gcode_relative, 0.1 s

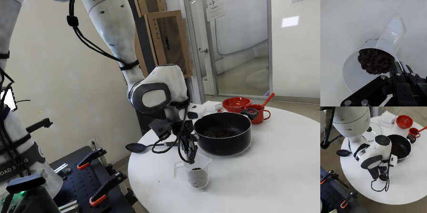R 438 -151 87, -4 -8 -100, 34 94 -9, 4. Camera 133 -522 474, 51 80 -32, 77 -59 -24

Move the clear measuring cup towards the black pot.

G91 G1 X-1.0 Y7.6 Z-3.1 A0.0 B0.0 C0.0 S0.0
